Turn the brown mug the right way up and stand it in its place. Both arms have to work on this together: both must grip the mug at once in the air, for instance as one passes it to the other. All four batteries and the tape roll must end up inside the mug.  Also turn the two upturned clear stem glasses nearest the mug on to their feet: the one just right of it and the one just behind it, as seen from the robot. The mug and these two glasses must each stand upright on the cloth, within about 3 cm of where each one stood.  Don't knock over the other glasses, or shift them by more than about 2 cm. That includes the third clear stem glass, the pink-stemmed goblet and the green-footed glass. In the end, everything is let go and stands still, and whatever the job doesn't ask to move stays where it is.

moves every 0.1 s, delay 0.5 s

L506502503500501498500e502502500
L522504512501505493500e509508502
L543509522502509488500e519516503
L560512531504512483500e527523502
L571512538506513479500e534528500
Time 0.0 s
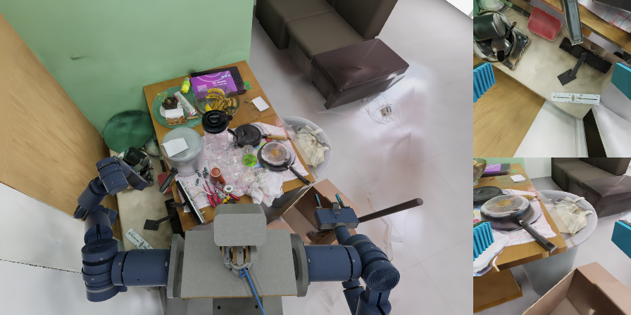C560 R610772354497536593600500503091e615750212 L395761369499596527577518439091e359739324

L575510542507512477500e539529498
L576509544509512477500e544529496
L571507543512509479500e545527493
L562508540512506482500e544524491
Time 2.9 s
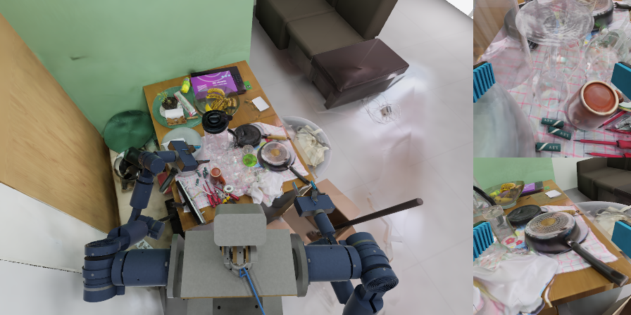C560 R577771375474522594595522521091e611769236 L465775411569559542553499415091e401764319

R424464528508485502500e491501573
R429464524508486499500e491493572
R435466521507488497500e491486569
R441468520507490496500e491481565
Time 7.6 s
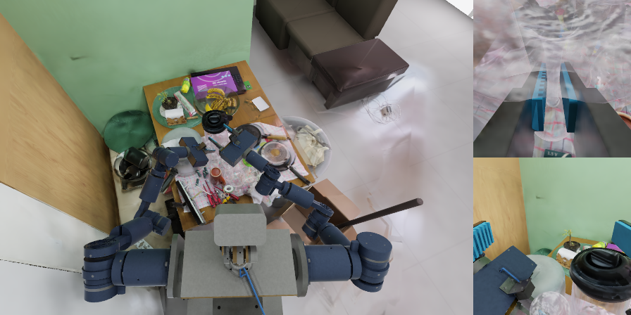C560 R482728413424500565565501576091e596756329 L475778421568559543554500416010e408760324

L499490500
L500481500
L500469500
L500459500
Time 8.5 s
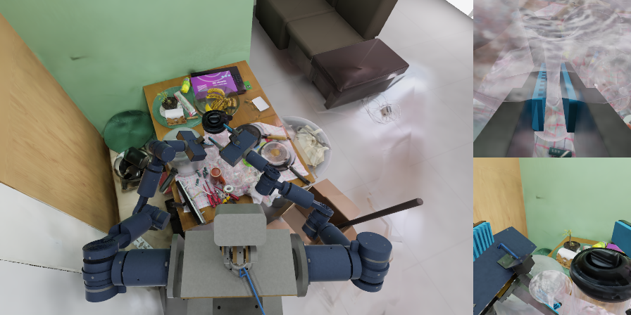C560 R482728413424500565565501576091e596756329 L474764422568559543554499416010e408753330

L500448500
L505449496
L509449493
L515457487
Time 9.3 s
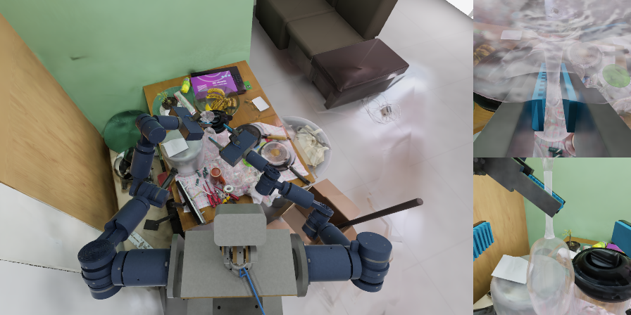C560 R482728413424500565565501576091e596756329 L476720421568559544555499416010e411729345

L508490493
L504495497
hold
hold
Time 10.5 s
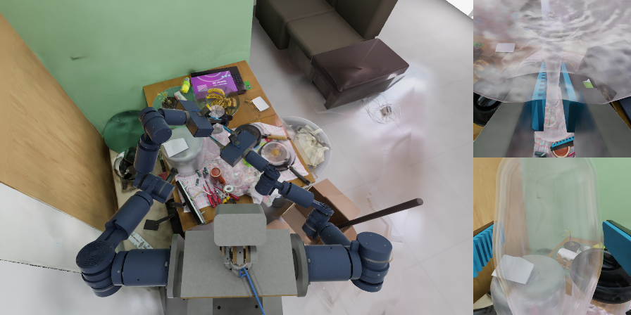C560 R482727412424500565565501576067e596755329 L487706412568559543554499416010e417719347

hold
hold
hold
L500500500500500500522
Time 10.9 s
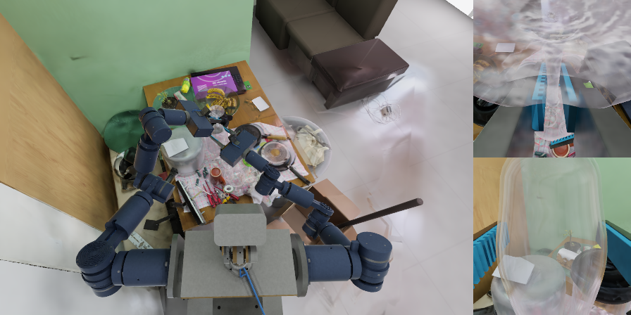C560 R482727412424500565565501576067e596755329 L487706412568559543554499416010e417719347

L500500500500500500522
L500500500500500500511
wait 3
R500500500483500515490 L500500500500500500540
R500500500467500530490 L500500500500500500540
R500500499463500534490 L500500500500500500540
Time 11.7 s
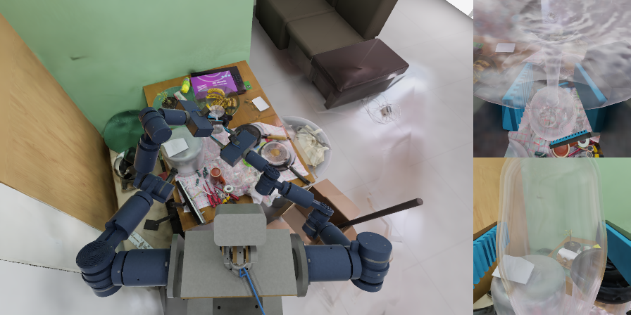C560 R482728412424500565565501576067e595756328 L487706412568559543554499416032e417719347

R499500499463499534490 L500500500500500500519
R498500499463499534490
R499500499462500533490
R499500499462500533490
R499501499463500534490
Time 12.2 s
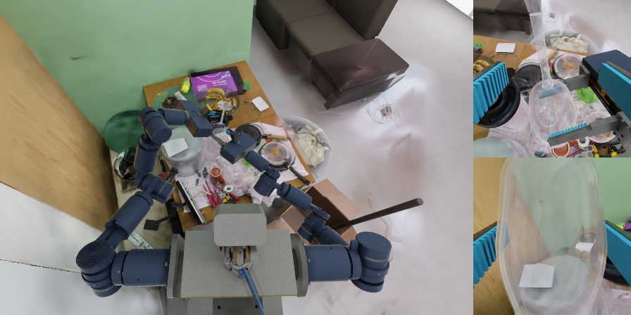C560 R482728413424500565556551565067e590759323 L487706412568559544554499416086e417719347

R498500498463500534490e479500485
R498499499463500534490e483498489
R500499500464500533490
R500499500463500533490
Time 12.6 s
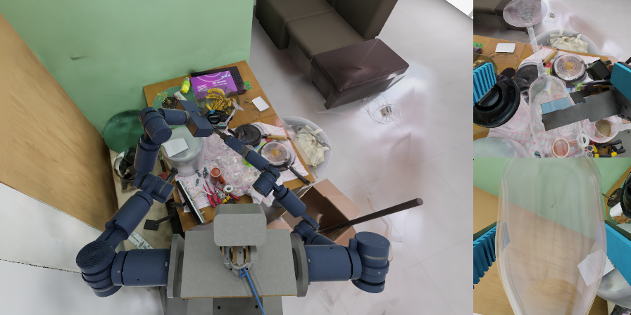C560 R482728413424501565517597518067e579762315 L487706412568559544554499416090e417719347

R498499499463500534490
R498500499463500534490e500500499
R500500500464500533490e504501502
R501500500464500532490
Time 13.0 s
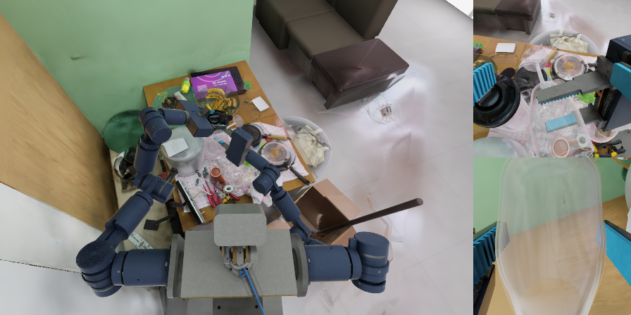C560 R482727413424500565467586461067e569762308 L487706412568559543554499416090e417719347

R500500500480500518490
R500500500497500503490
hold
hold
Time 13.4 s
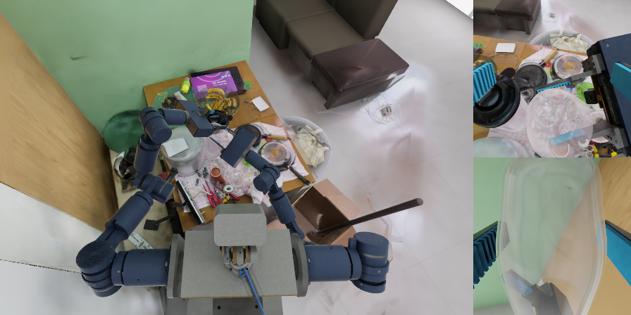C560 R482727412424500565437523426067e564761305 L487706412568559543554499416090e417719347

hold
R500489500
R500478500
R501472501
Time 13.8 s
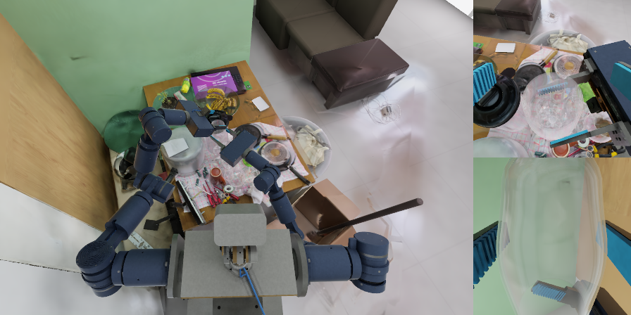C560 R482728412424501565435500424067e563760305 L487706412568559543554499416090e417719347

R501470501e508493520
R501476500e511495519
R500482500
R500491501
R501498501e505501504
Re505501502
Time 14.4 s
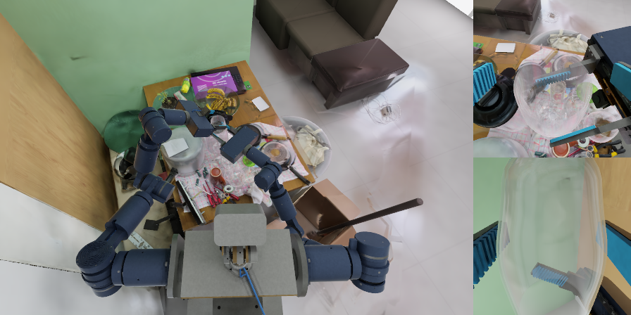C560 R481716412424500565435498424067e564758309 L487706412568559543554499416090e417719347

hold
hold
L500500500500500500460
L500500500500500500460
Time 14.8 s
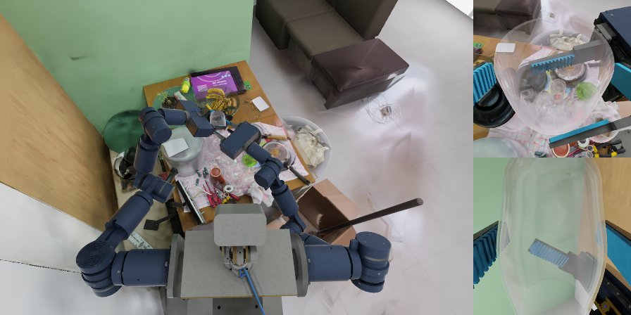C560 R482712412424501565435499424067e566756314 L487706412568559543554499416090e417719347

L500500500500500500460
L500500500500500500460
L500500500500500500460
L500500500500500500460
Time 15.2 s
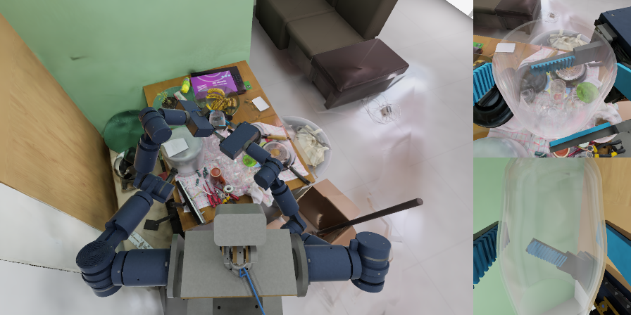C560 R482712412424501565435499424067e566757314 L487706412568559543554499416072e417719347

hold
hold
hold
hold
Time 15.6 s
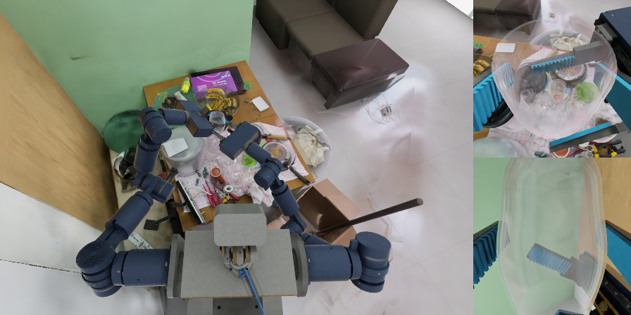C560 R482712412424501565435499424067e566757314 L487706412568559543554499416063e417719347

R500500500501500500520
R500500500501500500520
R500500500500500500513
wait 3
R504500496500500500506 L497505503
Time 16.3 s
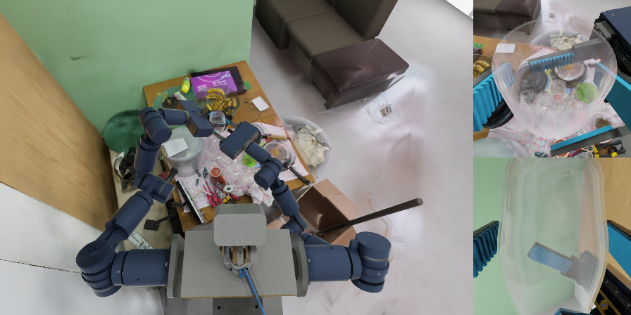C560 R482712412424500565435500424086e566757314 L487706412568559543554499416063e417719347

R508500492500500500506 L494509505
R510501491e518508503 L493510506
R507501494e522507507 L495507505
R508502494504500496500 L495507505
R510501492507500493500 L494509506
R510500491508500493500e525505507 L493510506
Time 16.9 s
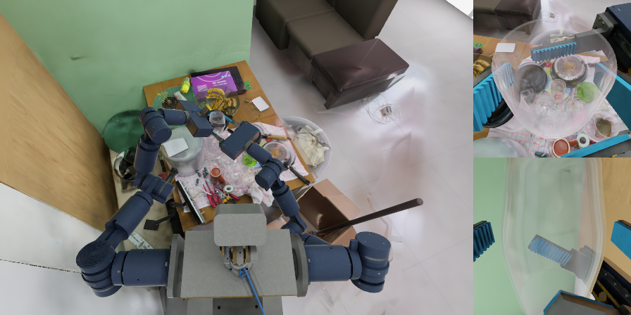C560 R484711411424499565435500424092e568758314 L486707413568559544555499416063e417720347

R511502492508500493500e528505508 L493510506
R511503492509500492500 L493510507
R511503492509500492500 L493510507
R510506493508500492500 L493510506
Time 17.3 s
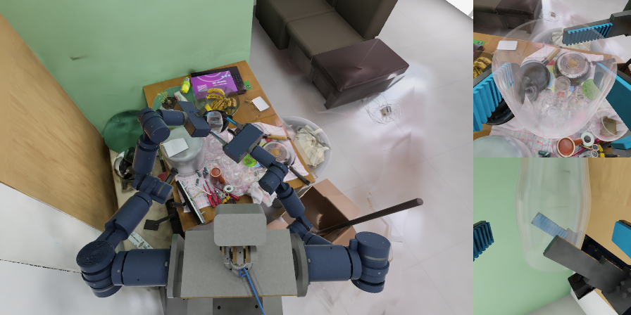C560 R488711408424500565435507424092e576760316 L483711415568559544555499416063e415722347

R510507493508500492500 L493510506
R510507493508500492500 L494510506
R509508495508501493500 L494511505
R508510495509500493500 L495512505
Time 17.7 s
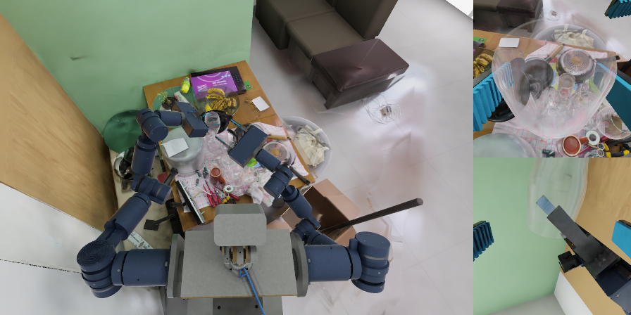C560 R492712404424499565437524426092e585763318 L480715418568559544555499416063e413725346

R509510495509500492500e520504498 L495512505
R508509496508500492500 L497512503
R507508496508500493500 L498513502
R506508496508500493500 L498514501
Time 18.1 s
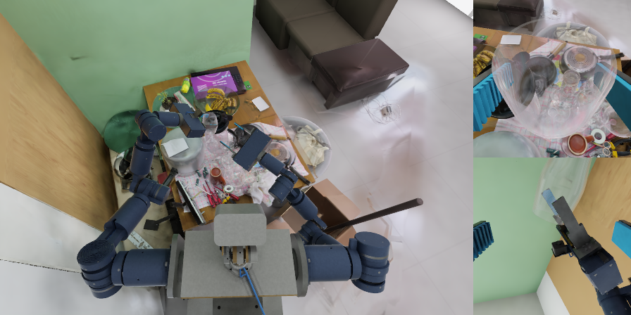C560 R496716401424500565441540430092e592765317 L477720421568559544555499416063e411727345

R506507496508500492500 L499514500
R506506496509500492500 L500514500
R506507497509500493500 L500514500
R505506497508500493500 L500514501
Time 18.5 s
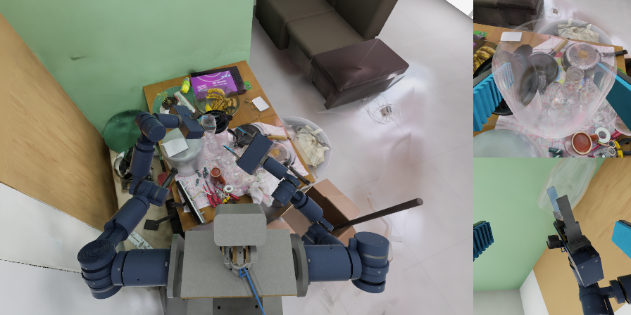C560 R499719399424500565446556437092e599766317 L476725422568559543554499416063e410731344

R504505498508500493500 L500514500
R503504498508500493500 L500514500
R502502499504501496500 L500508500
R502502499505500495500 L500508500
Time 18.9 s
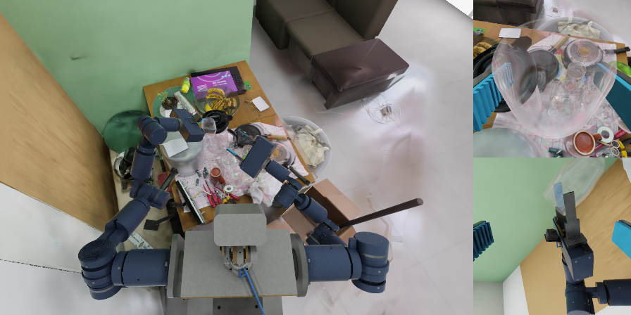C560 R502722397424500565453569445092e605767316 L475731422568559543555499416063e409735342

R502503498508500493500 L500512500
R503503498508500493500 L500514500
R503503498508500492500 L500514500
R503503498509500492500 L500514500
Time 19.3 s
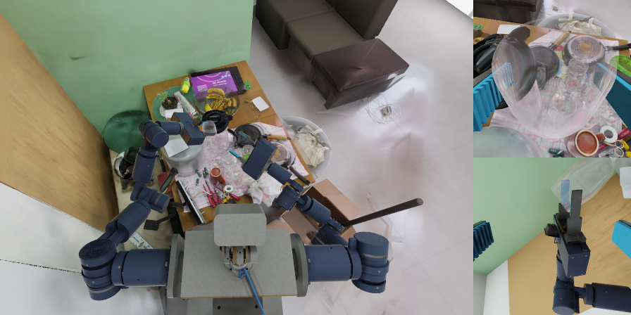C560 R503724397424500565460579453092e610767316 L475736422568559543555498416063e409739340

R503503498509500493500 L500514500
R502503499509500492500 L500514500
R502503499509500492500 L500514500
R502502499508500493500e504499500 L500512500
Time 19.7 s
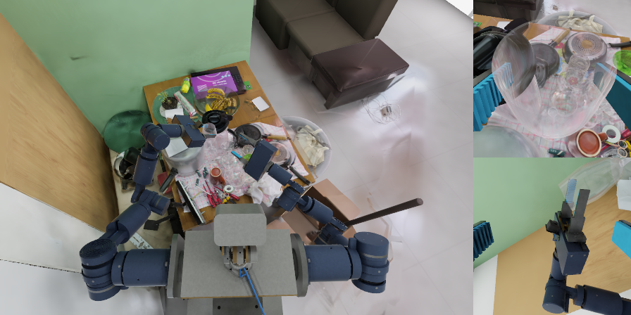C560 R504726396424500565469588463092e613766316 L475742422568559543555499416063e409742339

R502502499507500493500 L500512500
R502502499507500493500 L500513500
R502502499509500493500 L499514500
R501501499505500496500 L499508500
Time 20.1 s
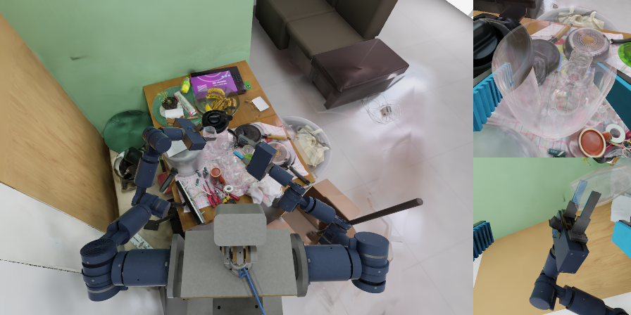C560 R505727395424500565479595476092e617765317 L475747422568559543555499416063e409745337

R501501500504500496500 L500508500
R501501500507500493500 L501512500
R501501500509501492500 L500514500
R501501500509500493500 L500514500
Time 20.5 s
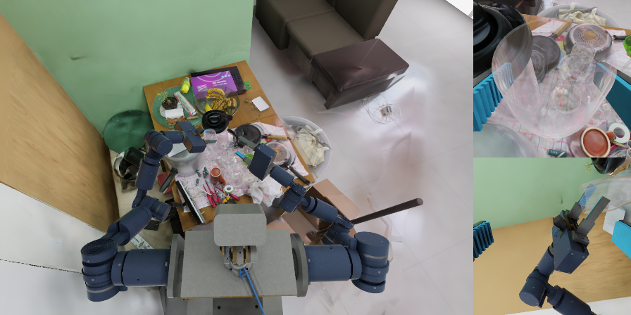C560 R506728395424499565490599489092e619764318 L475753422568559543554499416063e409748335

R501501499508500493500 L500514500
R501501499508500492500 L500514500
R500501500516500485500 L500514500
R501500501524500479500 L500514500
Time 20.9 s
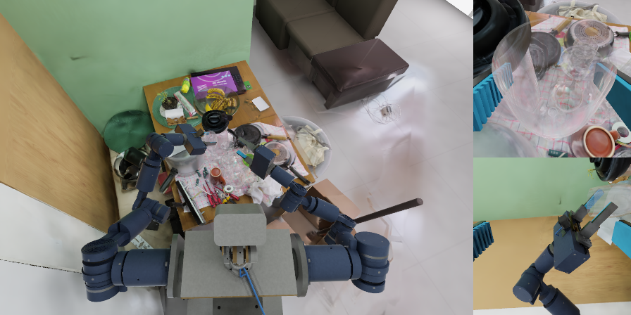C560 R507728394424500565498600499092e622762319 L475758422568559543554499416063e408750333

R501499501525500478500 L500513500
R501500500515501487500 L500508500
R500499500520501482500e506489508 L500507500
R500500500532500471500 L500509500
